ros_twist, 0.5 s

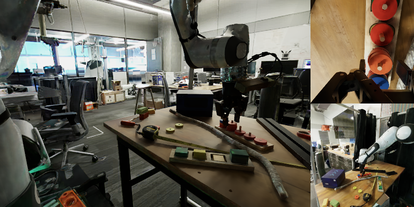R 681 -27 48, 12 0 -99, -93 34 -11, 48. Camera 62 -300 259, 63 75 -21, 76 -65 -2

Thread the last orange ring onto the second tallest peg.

twist: {linear: {x: -0.033, y: 0.041, z: 0.066}, angular: {x: 0.00, y: 0.02, z: -0.05}}
gripper: {position: 0.055}
